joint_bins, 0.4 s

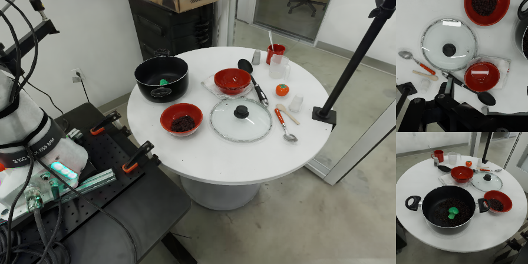R joints -5 -23 -10 -138 0 125 -13, 452 -111 449, 16 4 -99, 2 100 4, 88. Camera 76 -477 578, 44 48 -76, 69 -72 -6

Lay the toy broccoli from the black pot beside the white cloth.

127 136 145 118 128 142 180 255
